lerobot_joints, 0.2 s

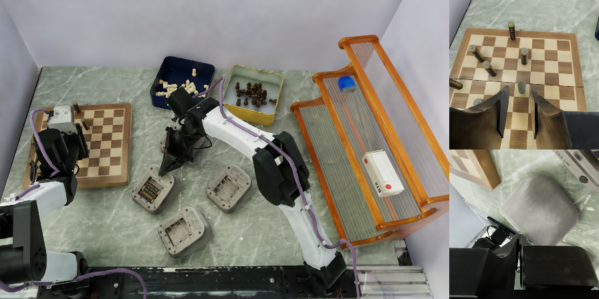R joints 42 135 115 -52 -34 50, 292 115 81, -18 58 -79, -10 -81 -57, 0. L joints 8 79 27 32 0 1, 381 360 104, 93 13 -34, 14 -99 0, 29. Camera -171 -6 968, 51 -5 -86, -2 -100 5
{"right_j1.pos": 41.7, "right_j2.pos": 134.9, "right_j3.pos": 115.1, "right_j4.pos": -52.2, "right_j5.pos": -33.6, "right_j6.pos": 49.9, "right_grip.pos": 0, "left_j1.pos": 7.8, "left_j2.pos": 79.2, "left_j3.pos": 26.9, "left_j4.pos": 32.3, "left_j5.pos": 0.1, "left_j6.pos": 1.1, "left_grip.pos": 33}

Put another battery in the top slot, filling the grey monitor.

{"right_j1.pos": 41.4, "right_j2.pos": 136.4, "right_j3.pos": 114.0, "right_j4.pos": -53.2, "right_j5.pos": -29.9, "right_j6.pos": 49.0, "right_grip.pos": 0, "left_j1.pos": 7.5, "left_j2.pos": 80.4, "left_j3.pos": 27.1, "left_j4.pos": 33.2, "left_j5.pos": 0.3, "left_j6.pos": 1.4, "left_grip.pos": 34}
